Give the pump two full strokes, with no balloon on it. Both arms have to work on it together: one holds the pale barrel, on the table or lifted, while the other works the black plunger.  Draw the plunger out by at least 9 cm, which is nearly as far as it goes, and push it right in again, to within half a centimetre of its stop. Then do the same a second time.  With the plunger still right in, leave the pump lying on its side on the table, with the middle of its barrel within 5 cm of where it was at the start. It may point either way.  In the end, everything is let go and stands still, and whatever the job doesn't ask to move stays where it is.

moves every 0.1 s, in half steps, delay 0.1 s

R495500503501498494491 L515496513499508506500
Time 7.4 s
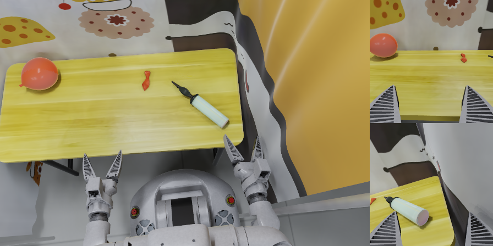C573 R550783324488536593596529502119e535734165 L421783308488537592599503512119e438731147

R491498504503496485491 L528492527498516511500
R485496507506494478492e561496481 L544488542498524517500
R481498508505494476500e575500480 L552486550496528521500
R480498504504494483500 L537488537499520515500
R482496504504494483496 L537486539499520515494
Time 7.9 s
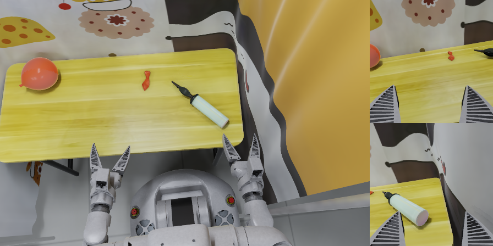C573 R547783325490534593599513506107e544734163 L430781316499538592599516494119e427740153

R483498506505494476495 L547490545496526519494
R487498505503496485500e528506498 L534486536499518515500
R485494507505494485500e529510502 L534486536499520516500
R482494510507492476500 L544492544498526521500
R480494511506492472491 L552488552499532523494
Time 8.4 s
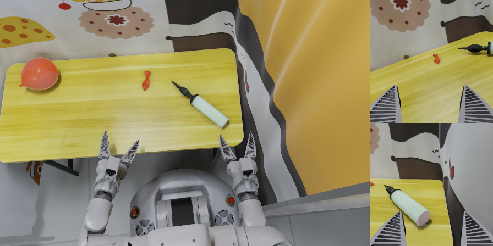C573 R544783326492533594599494511102e550735162 L441780325512542590592529474112e411751169

R478494511506492472491 L550488553497532523494
R480496511506492472493 L546490553497530525493
R480498511507492474500 L542488554500530527500
R480498511507494474494 L538490553499530525494
R481498508506494472495 L538492551497530525500
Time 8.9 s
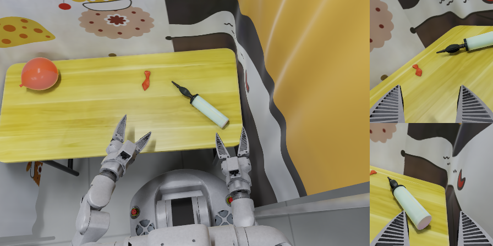C573 R539782329494529595594469516088e557739164 L454780337527549583574545449100e391755199

R484498510506492472494 L540494551497532525495
R482498510506492472500 L536490552499532525500
R482498510506494472500 L533492550499530525495
R484498510506494472500e506518511 L535490550499530525500
R486496509506492472500 L531486550501530524495
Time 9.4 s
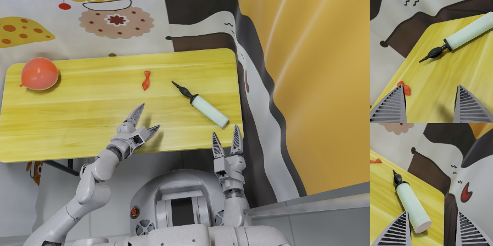C573 R535782330495526596583448518082e561743166 L465782345538559571549553430092e380747227

R483498508504492472500 L528482553501530524500
R483498508506492472500 L529486551501530524495
R484498510506494472500 L526478556503528524500
R483498508506494472500 L524478556503528522494
R486498509506494472500 L528476555503530522500
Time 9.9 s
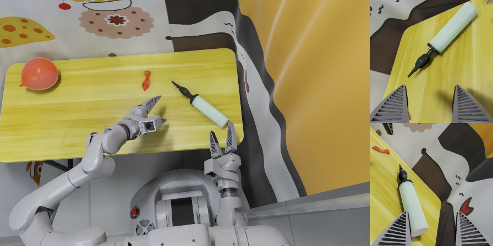C573 R531781332495522597564426520082e564747170 L476784355543571556513556418082e378732254

R486500509506492472500 L529480551501530522495
R486498509505492474500 L531480550501530522500
R485498507504492472500 L531482549503530522495
R487498507506494472500 L532486544501532522500
R487500507506494472500 L531490540498532521495e538440572
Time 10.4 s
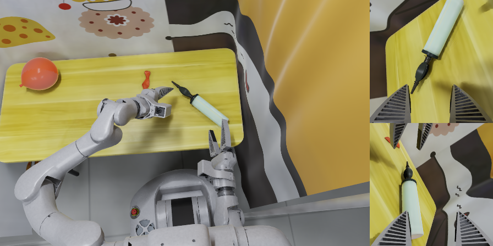C573 R528780334494519598544412520082e567750173 L483785363541580543482554418075e384723271

R487500507507494474500 L531488538500528520500e539434565
R493498506505496485500 L519480529503518512500
R493498506503496487500 L517484523502516510500
R493498504503496485500 L516500515499518513500e528452535
R493500504503496485500 L518498517499516513500e528446535
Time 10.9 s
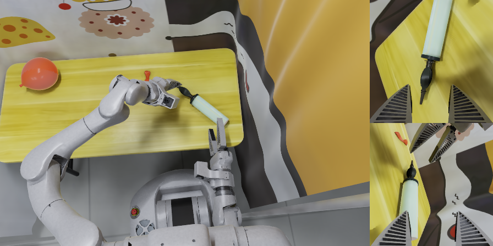C573 R525780335493516598525405517082e568753175 L488787368536588532456546423070e393712285

R495498503501498487500 L513482522502512508500
R497498503502498491500 L513488514501512506492
R497498503502498491500 L511500506497510507492e520462518
R497498505502498491500 L510502506497510507500e523454520
R497498505502498491500 L508486517501510506500
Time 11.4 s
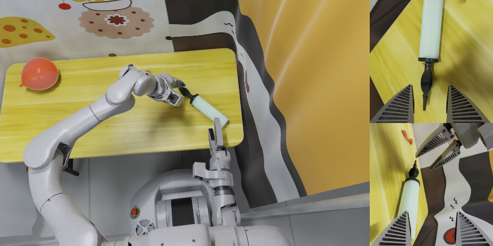C573 R524780335492515598516403516082e569754176 L491787371533590528445542428062e399703291

R497498503502498491500 L509490514501510506500
L509498502499506504500
L504498499e507474505
Le502476502
L500490508
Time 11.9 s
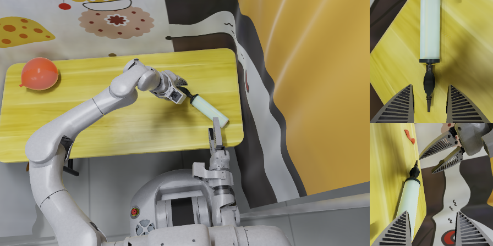C573 R524780336492515599513402516082e569754177 L492786372531591526441540430062e402698293

L501496504
hold
hold
hold
L509528504
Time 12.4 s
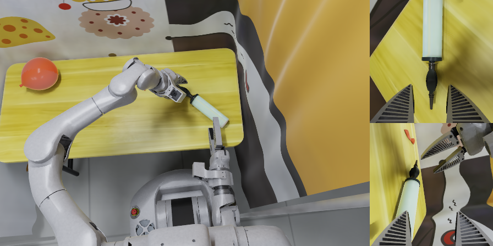C573 R524780336492515599513402516082e569755177 L492785373531591526441541430062e403698293

L514546509
L514552507
L510530506
L508526507502500500490e511494506
L508524510502500500490e514490507
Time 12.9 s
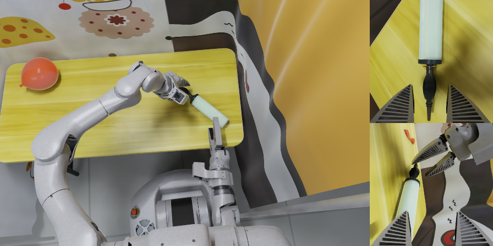C573 R524780336492515599513402516082e569755177 L495795374532591526442540430059e405700295

L508514510
L508512508
L507516505
L505514503
L505512503500502500487
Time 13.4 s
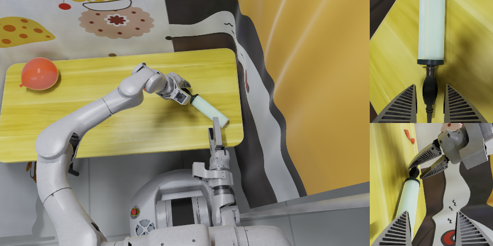C573 R524780336492515599513402516082e569755177 L496799376532591526442541430051e408700296

L503512503502502502487
L503512503502500502494
L503510503e509492504
L501508506e509490504
L500496508500500500463
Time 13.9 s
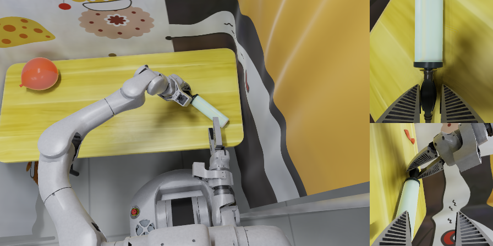C573 R524780336492515599513402516082e569755177 L497802376532591527441541430037e409701297

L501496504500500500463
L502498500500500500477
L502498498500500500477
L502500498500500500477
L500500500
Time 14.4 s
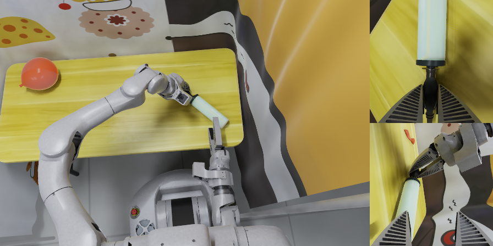C573 R524780336492515599513402516082e569755177 L497802377532591527441541430024e410699297

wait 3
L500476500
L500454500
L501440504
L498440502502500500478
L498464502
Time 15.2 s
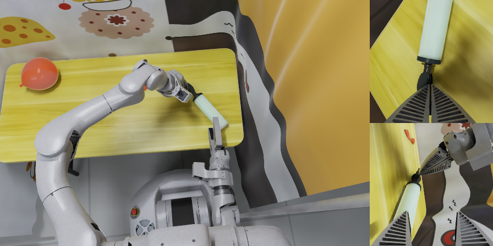C573 R524780336492515599513402516082e569755177 L497793376532591526442541430000e409696297

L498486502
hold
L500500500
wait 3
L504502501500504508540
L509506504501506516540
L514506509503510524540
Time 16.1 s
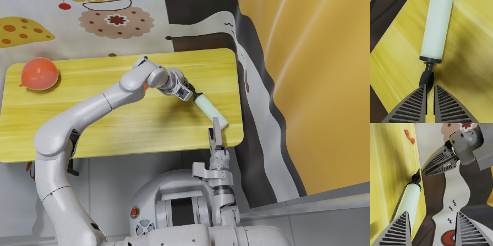C573 R524780336492515599513402516082e569755177 L497791376529592526439539430024e412693297

L517506511504514530523
L521502512504514528513e592458519
L523502509503512524505e593456513
L520504516505508513496
L515514513503504503495
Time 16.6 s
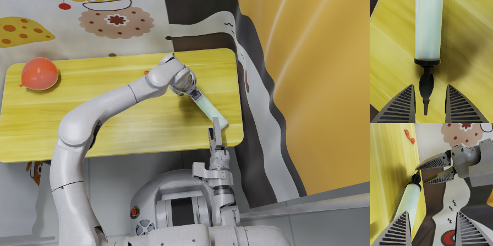C573 R524780336492515599513402516082e569755177 L501794378510596526426525437055e430687302

L504524509
L502524508
L502520508e520492500
L500516508e520486500
L504498509
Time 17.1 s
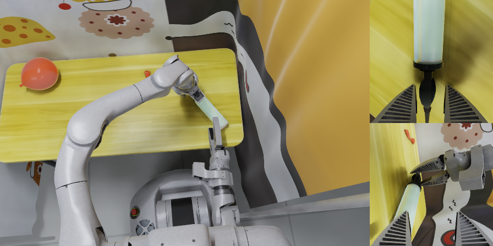C573 R524780336492515599513402516082e569755177 L501800379510596525426524437052e434688302

L503502505502502500486
L503508503500502500486
L501512504500500500495
L501514504
L500510502e514492499
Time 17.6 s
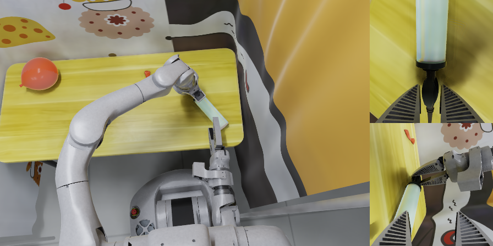C573 R524780336492515599513402516082e569755177 L502801380510596526426524438036e436687302

L498504502500500502464e514488499
L502492508502502502464
L503496503502502500477
L500498502500500500477
L501498504500500500477
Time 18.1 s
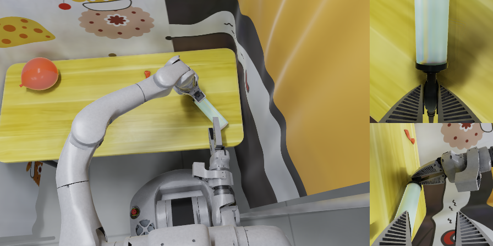C573 R524780336492515599513402516082e569755177 L502802380510596526426524438024e438686302

hold
hold
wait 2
L495496497500496500490
L490492492500490500490
L485476487500482500490
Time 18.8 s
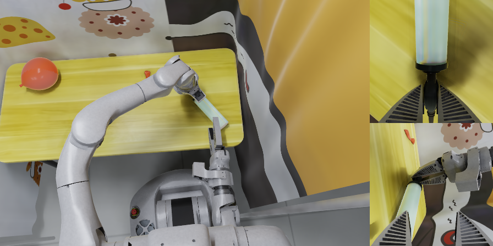C573 R524780336492515599513402516082e569755177 L501801380509596526427524436024e437685302

L482464485500480500490
L483448487502480500490
L483440487500482500490
L489460494500490500490e498464490
L494486501e505478495
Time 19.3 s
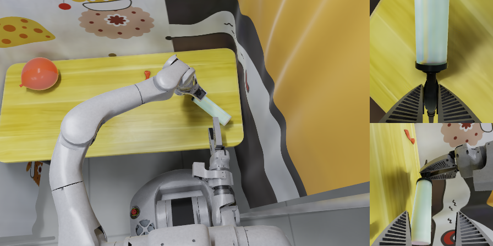C573 R524780336492515599513402516082e569755177 L498791376505596527437524426024e434679301

L497494505
hold
hold
hold
R499518525501500504500
R498534549501500506500
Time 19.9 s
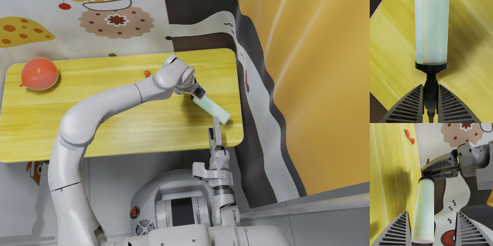C573 R524781336492515599513402516082e569755178 L498790377505596527437524426024e434677300

R499522543
R495510544
R495510550
R495506550
R494502540
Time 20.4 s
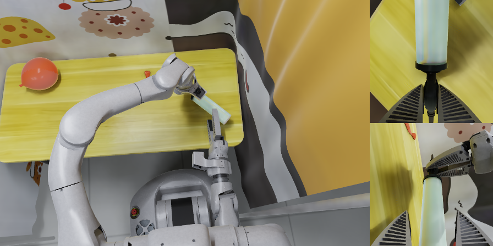C573 R523787349492514599515402515082e566764187 L498790377505596527437524426024e434677300

R495502532
R496502521
R498502519500500502486
R498502517500500502486
R498502517500500502494
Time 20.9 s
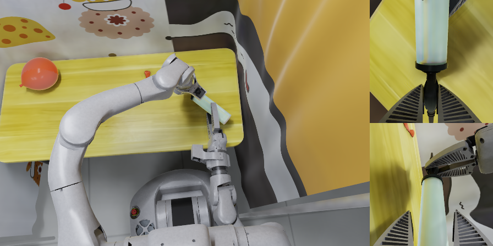C573 R522788354492514599515402515067e564768192 L498790377505596527437524426024e434677300

R499502515
R499500513
R498500511
R499502513
R498502511
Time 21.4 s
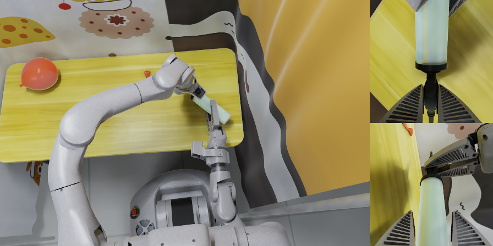C573 R522788357492514599516402515067e563769194 L498790377505596527437524426024e434677300

R497500505500500500460
R498500502500500500460
R498500500500498500460
R498500500500498500460
R498500500500500500460
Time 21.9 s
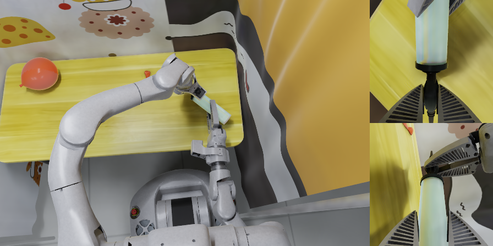C573 R522788358492514599515402515053e563770195 L498790377505596527438524426024e434677300

hold
hold
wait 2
L493500506
L484500512
L464498530
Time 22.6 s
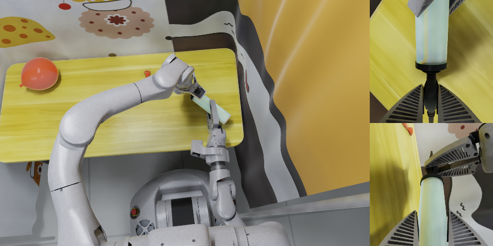C573 R522788358492514599516402515053e563770195 L497790377505596527437524426024e434677300

L446498544
L455498538
L453498539e500494498
L445498547e500496500
R502496502 L454492541
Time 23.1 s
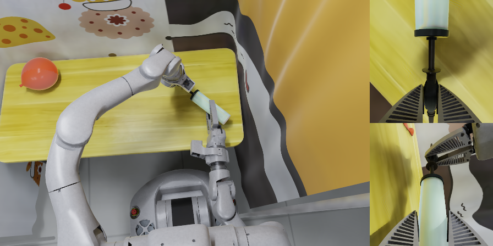C573 R522788358491514599515402515053e563770195 L485790386505596526437524426024e432677300

R502498502 L461494535
L455496538
L464498530
L476500520
L491500506
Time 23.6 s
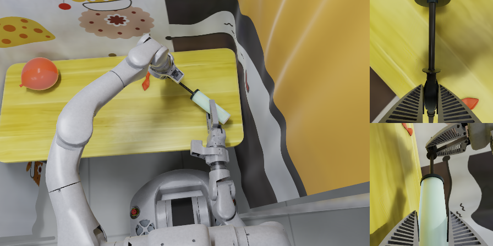C573 R522788358492513599515402515053e562770195 L478789393506596527438524426024e432678300

L502500498e508488498
L523502483e509480496
L542498468
L554500458
L557502453
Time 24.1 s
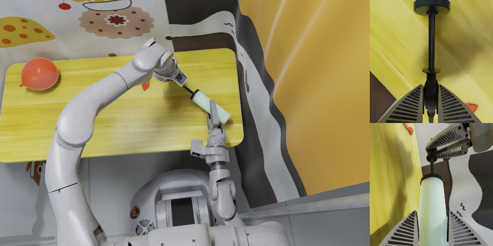C573 R522788358492514599515402515053e562770195 L484789388505596527438524426024e434675300

L559502452
L559502452
L559502452
L538502469
L523502483
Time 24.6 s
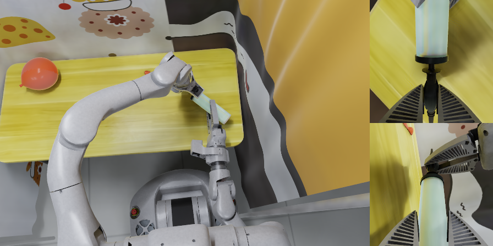C573 R522788358492514599515402515053e562770195 L497790377505596527438524426024e437673299

L517502486
L514500489
L512500489
L502502498
L493502506
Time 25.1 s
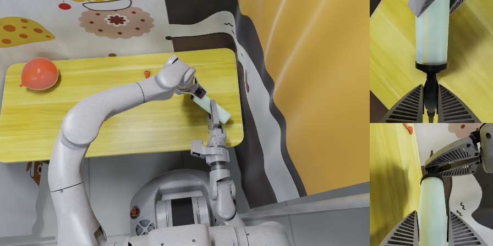C573 R523788358492514599515402515053e562770195 L498790377504596528438525426024e437673299

L470500523
L449500540
L451500539
L449498540
L443498547
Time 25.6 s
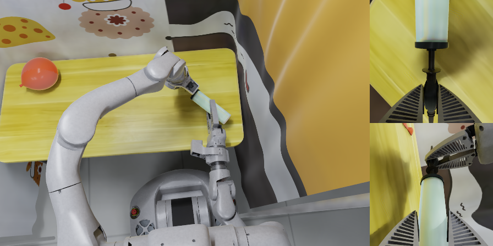C573 R522788358492514599515402515052e562770195 L490789383506596527438524426024e435674299

L446498542
L451500539
L449500540
L462500531
L474500520
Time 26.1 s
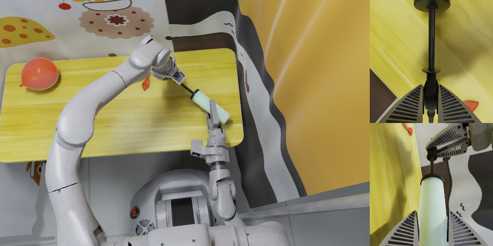C573 R522788358492514599515402515052e562770195 L479789392506596527438524426024e434676300

L489500506e510494498
L502500498e510488498
L527498482
L544502466
L554502456
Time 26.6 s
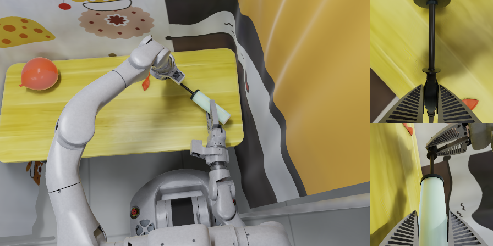C573 R522788358492514599515402515052e562770195 L481789390505596527438524426024e435675299

L556502455
L551502460
L537500472
L529500475
L528502478
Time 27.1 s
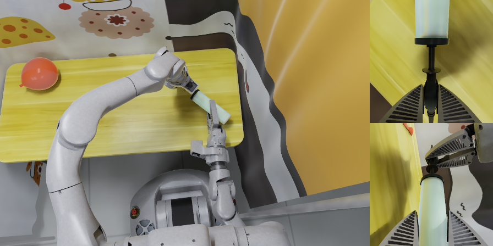C573 R522788358492514599515402515052e562770195 L491790382505596527438524426024e437672299

L526502478
L523502483
L519502486
L516502488
L510500492
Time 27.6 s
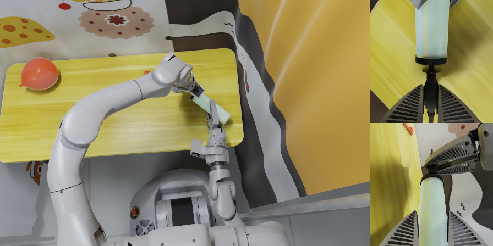C573 R522788358492514599515402515052e562770195 L496790378505596527438524426024e438671298

L508500492
L510502492
L512502489
L512502489
L510502492
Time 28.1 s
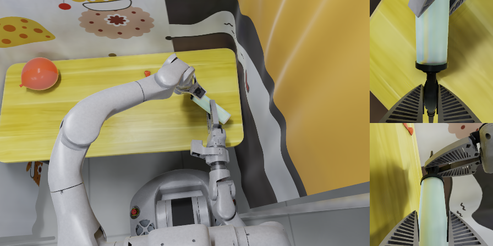C573 R522788358492514599515402515052e562770195 L497790377504596528438524425024e439671298

L510502492
L510502492
L510502492
L510502492
L510502492
L510502490
L508502490
L508502490
L508502490
L508502492
L508502492
L508502490
L508502490
R498500498498498500530 L508502490
R498500498498498500530 L508502490
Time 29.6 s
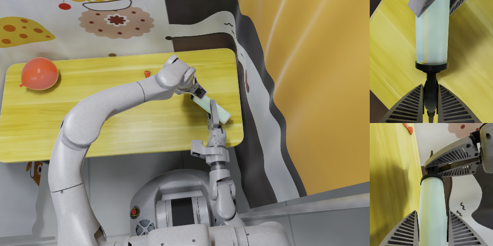C573 R522788358492514599515402515054e563770195 L498790377504596528438525426024e439671298

R498500498500500500526 L508502492
R502506498498500500506
R502504498
R502504500
hold
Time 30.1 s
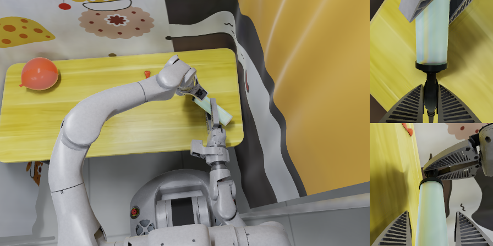C573 R522788358491514599516402515081e563769194 L499790375505596527437524426024e439671298

R506498470
R508494441
R505496450
R503498450 L498506500
R504492444 L498512500
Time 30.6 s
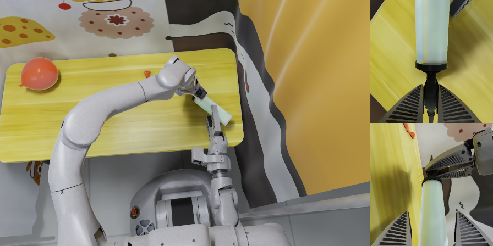C573 R523787349491514599516403516081e565765188 L499790376505596527438524426024e439671298

R503494448 L498512502
R504496460 L497522505
R503496469 L495528507
R502496473 L495530505
R500496482 L497520505
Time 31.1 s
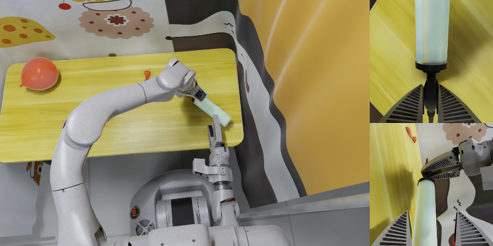C573 R524786339491515599516403516081e568758180 L499795376505596527438524426024e440674299

R499498488 L497516503
R500496492 L495516505
R501496494 L495516505
R501496494 L497512505
R501496494 L497512505
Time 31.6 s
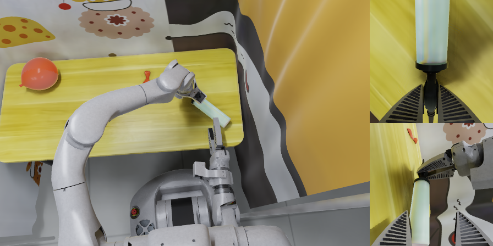C573 R524786337491515598516403516081e569756178 L498799376505596527438524425024e440676300

R499496496 L497508505
R499496496 L497508505
R501496496 L497508505
R501496496 L497508503
R500496498 L499504504
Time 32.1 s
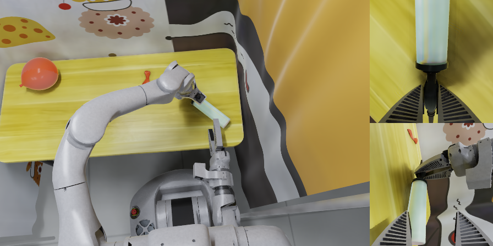C573 R524785336491515598516403516081e569755178 L498801376505596527438524426024e440677300

R500496500 L499502504
R500496500 L497500505
R500496500 L497500503
L497500503
hold
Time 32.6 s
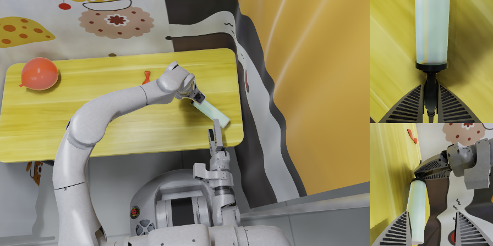C573 R524785336491515599516403516081e569755177 L498801376505596527438524426024e440678300

hold
L498498502500500500518
L498498502500500500518
L500500502500500500516
L500500500
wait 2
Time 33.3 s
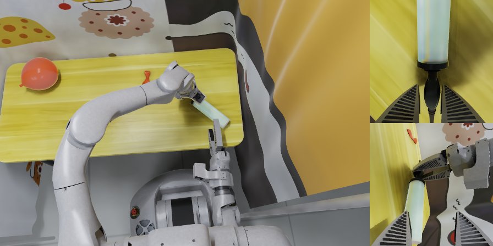C573 R524785336491514599516402516081e569755177 L498801377505596527438524426039e440676300

hold
L498480492500500500510
L497458486500500500510
L498430482500498500518
L497414478500498500515
L496422482502500500508
L495440487
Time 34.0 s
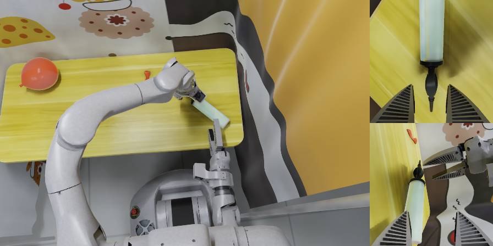C573 R524785336491514599516402516081e569755177 L497788373505596527437524426061e437669297

L496470491
L499490496
L501500496
L501500496
L501500496
